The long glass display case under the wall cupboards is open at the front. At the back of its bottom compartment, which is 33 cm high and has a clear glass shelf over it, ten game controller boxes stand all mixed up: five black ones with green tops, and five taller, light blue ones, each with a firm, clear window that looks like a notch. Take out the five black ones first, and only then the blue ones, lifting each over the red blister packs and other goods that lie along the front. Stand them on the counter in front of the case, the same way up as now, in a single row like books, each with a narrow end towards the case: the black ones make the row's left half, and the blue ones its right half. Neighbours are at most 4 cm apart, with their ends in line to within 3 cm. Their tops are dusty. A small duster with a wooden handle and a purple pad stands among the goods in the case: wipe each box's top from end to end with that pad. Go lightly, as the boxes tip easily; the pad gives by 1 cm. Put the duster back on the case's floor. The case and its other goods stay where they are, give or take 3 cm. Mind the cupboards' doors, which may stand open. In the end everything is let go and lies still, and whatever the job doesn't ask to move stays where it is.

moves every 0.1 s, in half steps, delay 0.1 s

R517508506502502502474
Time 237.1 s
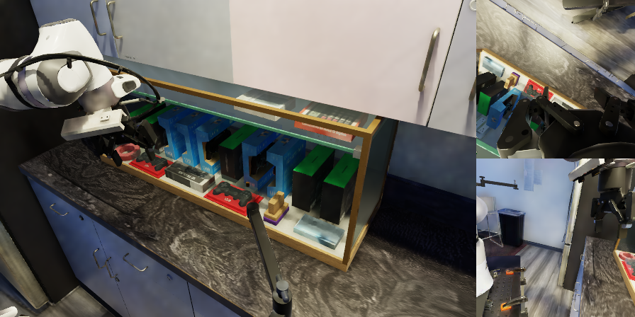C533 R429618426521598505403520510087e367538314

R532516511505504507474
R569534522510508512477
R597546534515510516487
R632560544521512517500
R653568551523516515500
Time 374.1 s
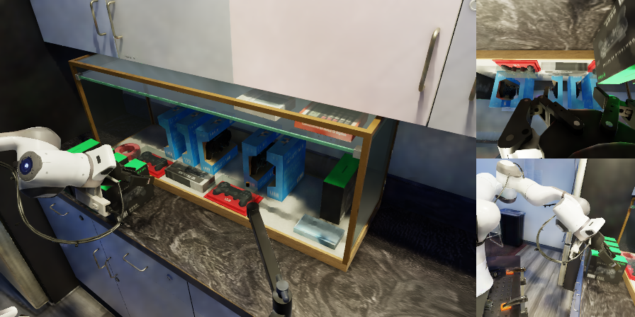C533 R422655465550560563421502561085e299591365

R648514482491498521500
R625512483494496519500
R606510485497496516500
R563504494499494512500e566468535
R527502500500492510500
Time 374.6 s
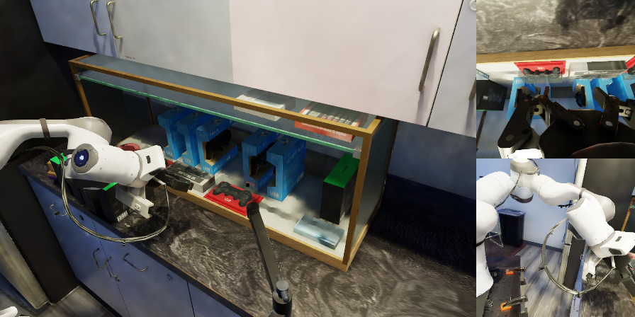C533 R450658460547567558423498564085e315587382

R499500506498492508500
R486500507499492506500
R487500505499492506500
R487502501499492506500
R488502499499494506500
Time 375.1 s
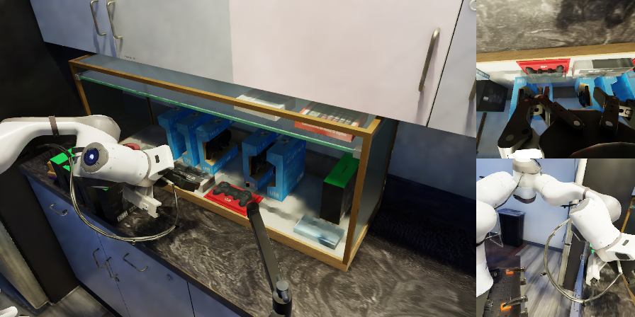C533 R452658460545568558423497563085e319587384

R492500498499494506500
R497498495
R499498494
R504500493
R503502495
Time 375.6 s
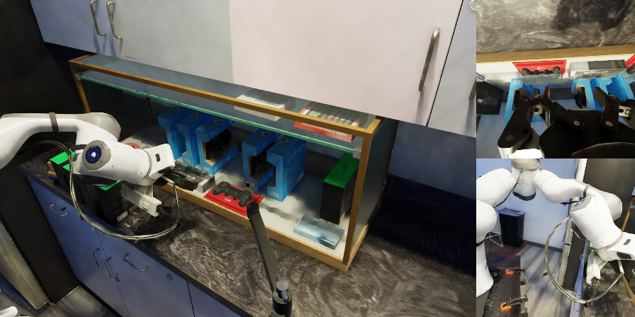C533 R451658461541569559421495561085e320583383

R503502497
hold
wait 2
R537504492502504500500
R569508483502506502500
R616512469505508503500
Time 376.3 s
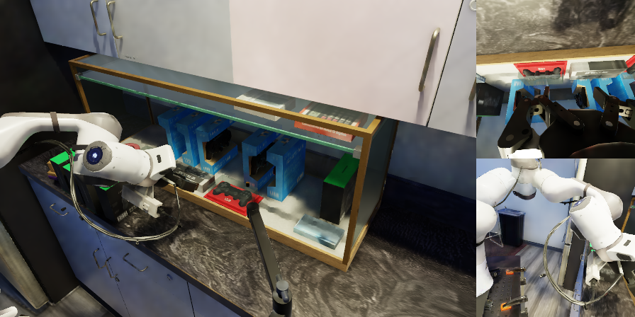C533 R452658459541569559421494561085e323582384

R648514461508510502500
R667518458513510499500
R671522458517512498500
R669528458520512494500
R665532457521514490500
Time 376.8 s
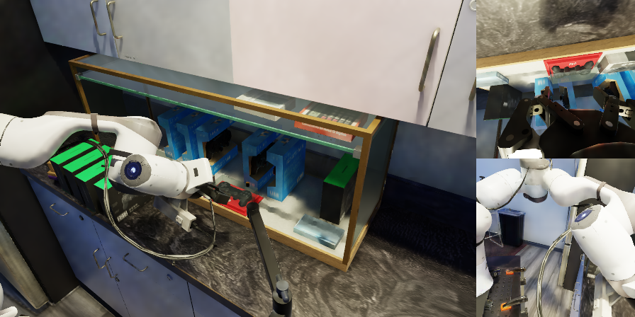C533 R478660448543567561425488566085e340584393

R654536461518512485500
R645540465516510483500
R627540473514508485500
R613540478510506484500
R595536486507504485500e566576525
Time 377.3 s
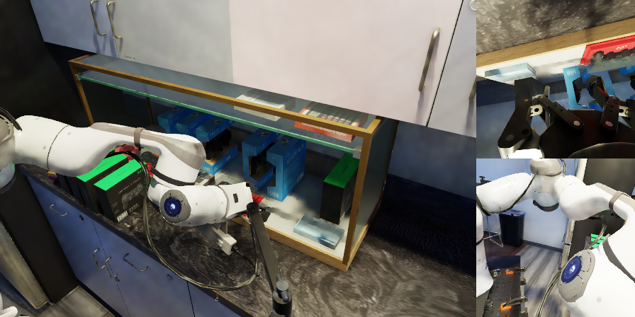C533 R505664438551556565429485569085e361590400

R580534491505504487500
R571532495505502489500
R567532494505502489500
R569532495502500490500
R569534493502500490500
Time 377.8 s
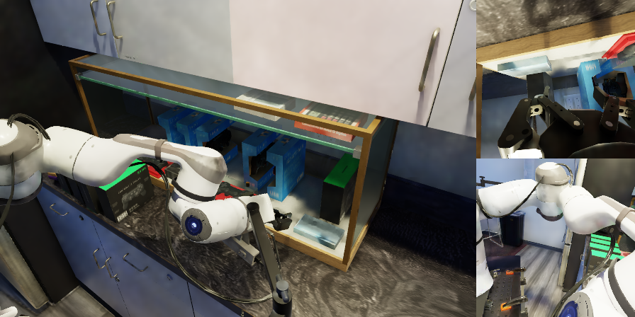C533 R519666434556550566429487569085e372597402

R571534495502498490500e568536497
R571534495502498490500e571532493
R572532500502496490500
R572528500502494490500
R571530504500494490500
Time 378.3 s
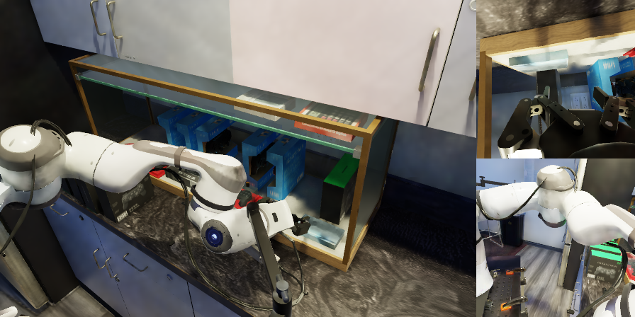C533 R531667432558546568427491568085e383600401

R569534503498494489500e573534484
R568538507498492489500e574534482
R568538509498492489500
R568534509496492491500
R565534511495490493500
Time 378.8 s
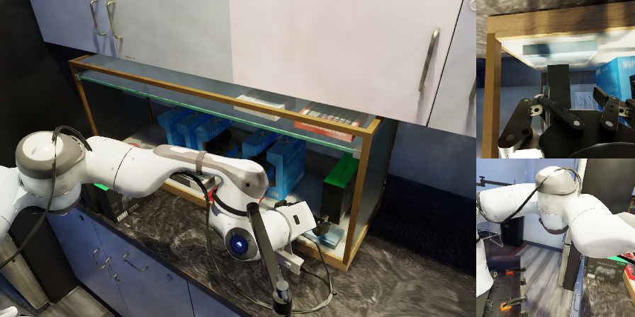C533 R543667430557543570424497565085e394602398

R544538512497492495500e553532481
R526544512496494499500e536526487
R510546512
R499544512
R496542509
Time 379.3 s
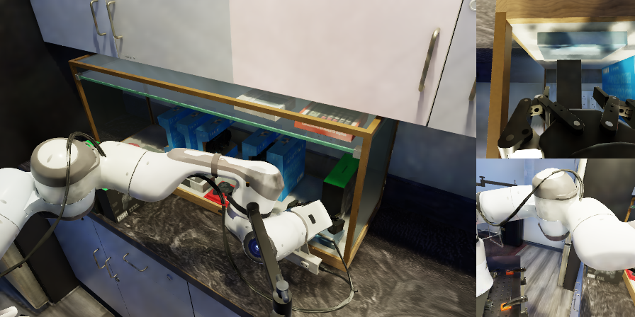C533 R551666431557541572421501562085e401605395

R496542507
R499538504
R502526498
R505514497
R505502497
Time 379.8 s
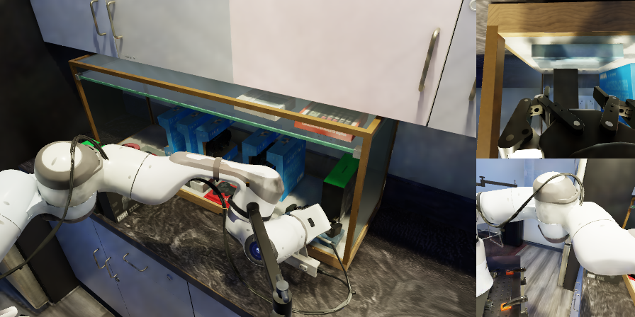C533 R549672432555543572420500561085e402607395

R504496499
R502494500
R500494500
R500496500
hold
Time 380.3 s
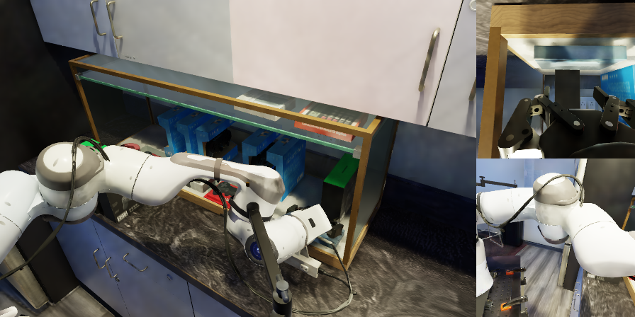C533 R550672432555543571421501561085e402607395

R498496500
R498496500
R498496500
R498496500
R498496500
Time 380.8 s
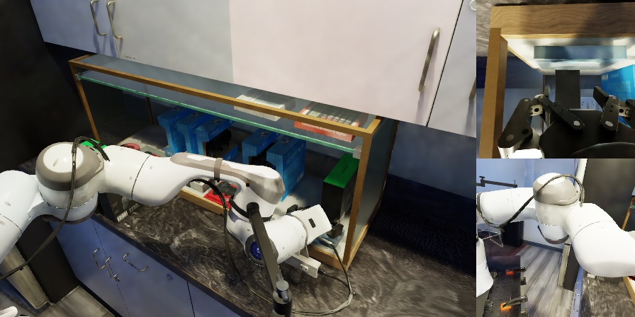C533 R550672432556543571421500561085e403607395

R506496510
R512496519500500502500
R521496527
R526498532495500503500
R530504531493498505500e533510483
R532512532491498504500e537516480
R534516532491496504500
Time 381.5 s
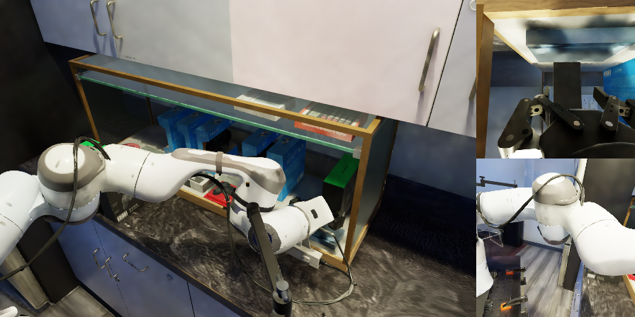C533 R553669437556544571422500562085e404607394

R534516532493498505500
R533518534493498505500
R531522534493498505500
R528526531491498504500
R524528528491498504500
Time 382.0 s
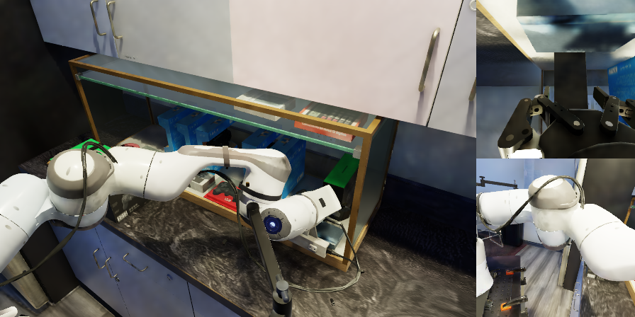C533 R558668443555546570422500562085e409609391

R521528523493496505500
R518526518493496505500
R514526511493498505500
R509526506493498503500
R505526503493498503500
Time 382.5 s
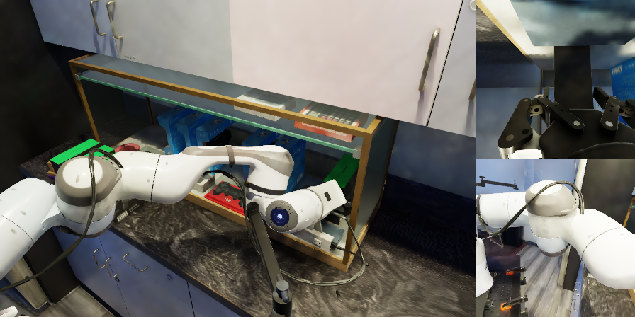C533 R561668446554547570421499562085e413612389

R502526502493498503500
R502526500493498503500
R502526500493498503500
R502522500
R502516498
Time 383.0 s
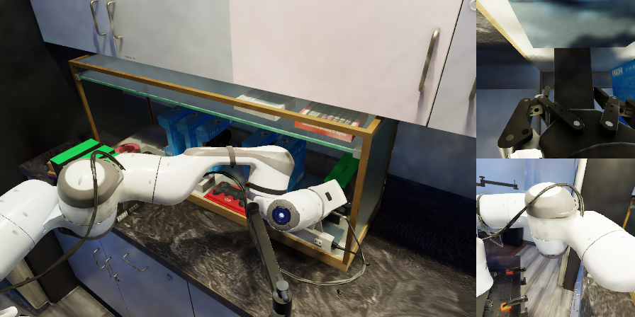C533 R561669447553549569421500561085e414614388

R500508500
hold
hold
R500496500
hold
